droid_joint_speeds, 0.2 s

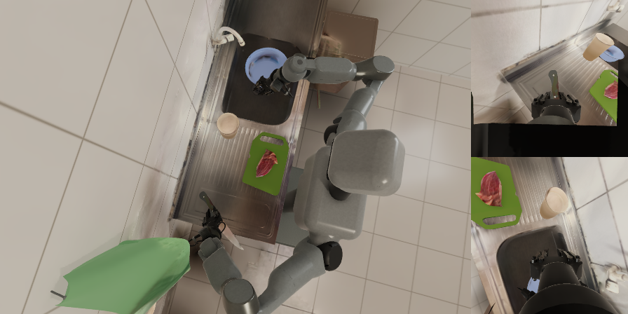R joints 55 -23 -79 127 -3 -31 -74, 361 -431 292, 42 2 -91, 88 -26 40, 31. L joints 111 57 -34 -109 -114 -5 18, 435 166 197, 25 -55 -80, -70 -68 24, 30. Camera 315 160 1578, 5 -19 -98, -97 -25 0

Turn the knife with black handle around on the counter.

[0.00, 0.00, 0.00, 0.00, 0.00, 0.00, 0.00, 0.64, 0.05, 0.03, 0.04, 0.19, 0.52, -0.19, 0.51, 1.00]
